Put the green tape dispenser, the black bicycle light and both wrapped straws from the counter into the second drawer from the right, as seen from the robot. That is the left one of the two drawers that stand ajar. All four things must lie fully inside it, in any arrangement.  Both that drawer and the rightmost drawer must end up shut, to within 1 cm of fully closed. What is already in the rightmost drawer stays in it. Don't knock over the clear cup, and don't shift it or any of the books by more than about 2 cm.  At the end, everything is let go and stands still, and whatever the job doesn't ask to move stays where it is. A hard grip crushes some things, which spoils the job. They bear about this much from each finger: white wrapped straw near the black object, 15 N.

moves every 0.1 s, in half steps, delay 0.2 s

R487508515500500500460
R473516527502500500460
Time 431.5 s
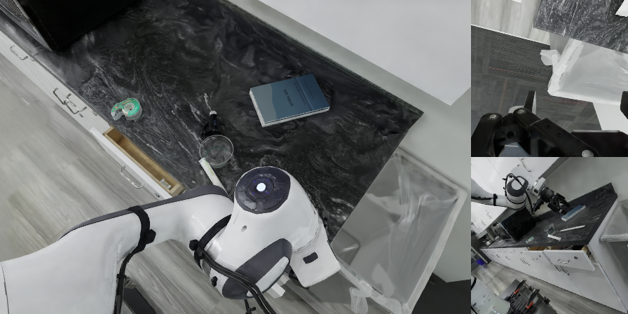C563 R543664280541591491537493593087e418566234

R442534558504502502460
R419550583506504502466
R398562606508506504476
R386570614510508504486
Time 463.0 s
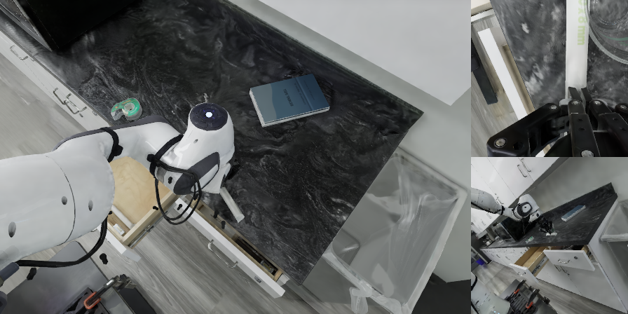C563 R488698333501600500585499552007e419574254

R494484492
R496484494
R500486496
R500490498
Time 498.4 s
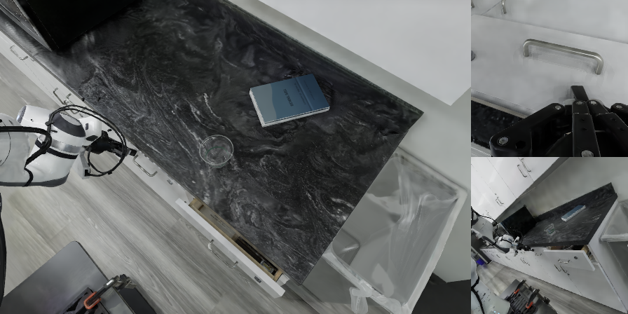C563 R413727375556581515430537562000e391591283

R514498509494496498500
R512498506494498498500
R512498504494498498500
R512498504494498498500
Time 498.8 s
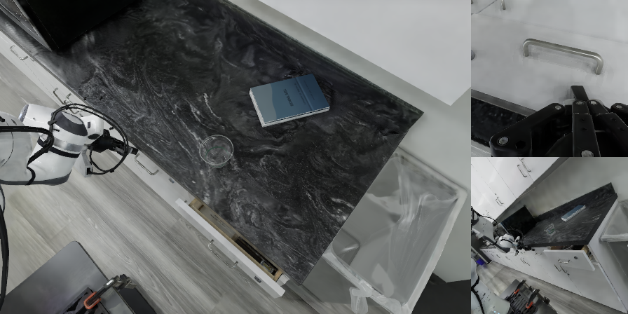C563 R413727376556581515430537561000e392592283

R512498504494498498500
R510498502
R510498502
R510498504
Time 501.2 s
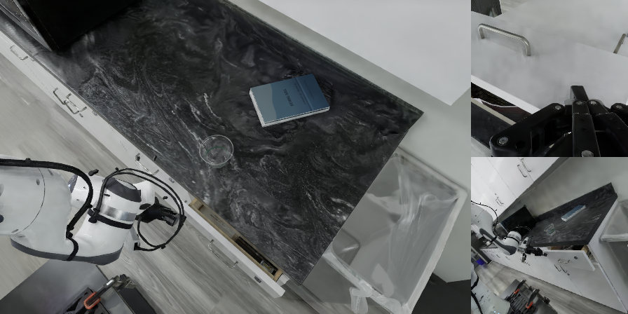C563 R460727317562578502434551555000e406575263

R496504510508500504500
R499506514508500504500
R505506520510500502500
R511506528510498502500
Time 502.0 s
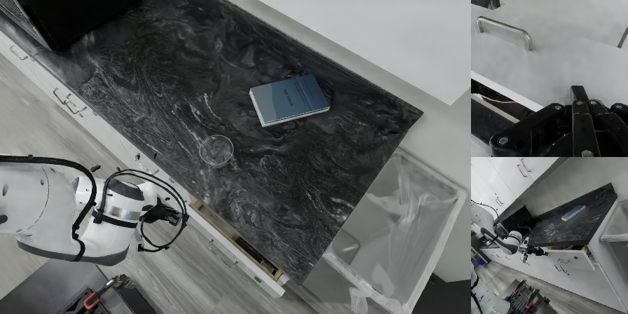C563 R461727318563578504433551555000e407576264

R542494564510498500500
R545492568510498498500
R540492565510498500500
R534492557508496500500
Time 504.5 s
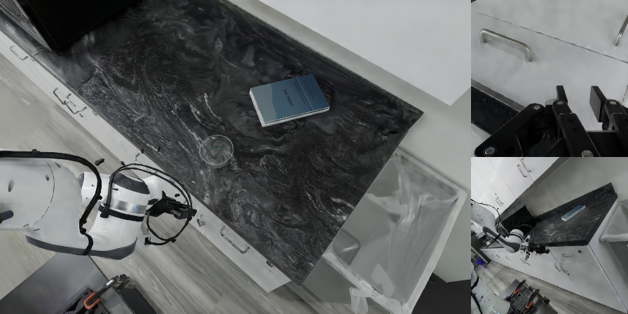C563 R464725322563577508433550555040e407576265

R475488473504502502537
R475492475504502502528
R475494475504502502518
R477494479504502502509
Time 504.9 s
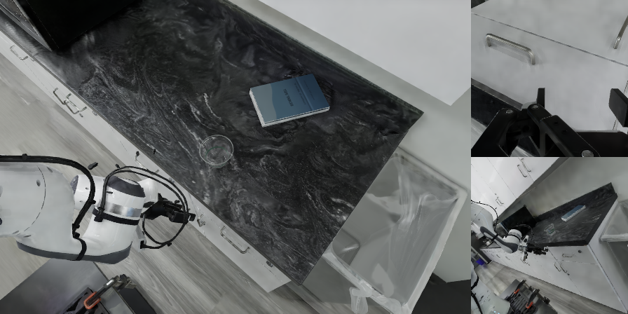C563 R463724320563577508433550555078e406574262

R485494485
R494494492
R500496498
hold
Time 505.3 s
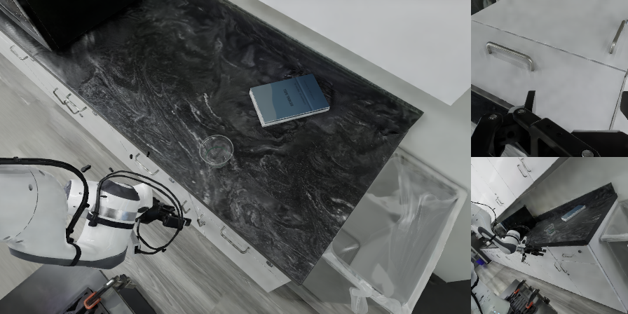C563 R459723318563577509433548557087e405573260

R502502502
R502504502
R500504502
R500504502
R500504502
R500504502
R500504502
R500504502
R500504502
R500504502
R502504502
R502504502
R502502504
R502502504
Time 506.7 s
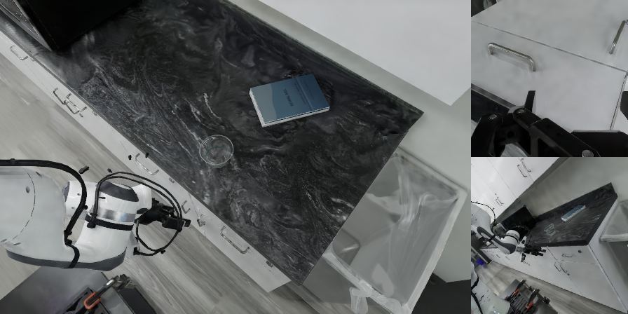C563 R459723317563577509433548557087e405572260

R502500504
hold
hold
hold
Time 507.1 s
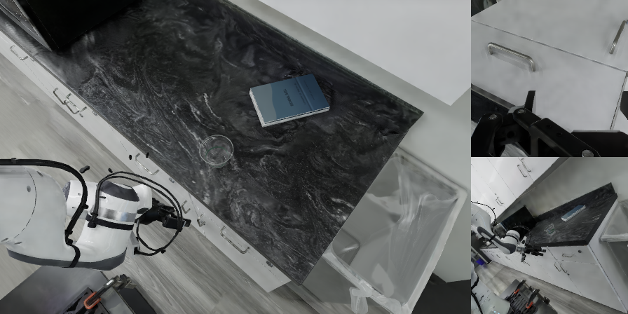C563 R460723318563577509433548557087e405573260

hold
hold
hold
hold
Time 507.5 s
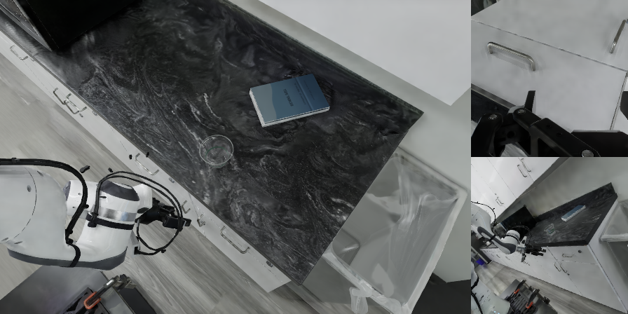C563 R460723318563577509433548557087e405573260

hold
hold
hold
hold
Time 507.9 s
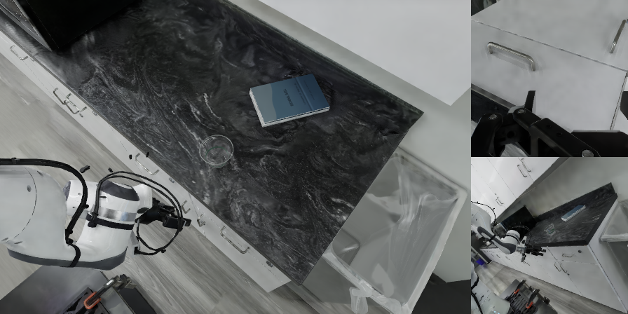C563 R460723318563577509433548557087e405573260

hold
hold
hold
hold
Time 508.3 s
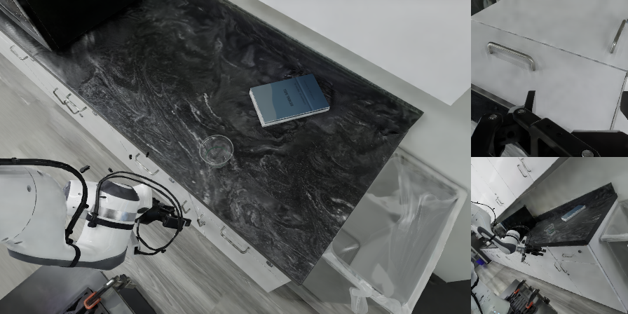C563 R460723318563577509433548557087e405573260

done
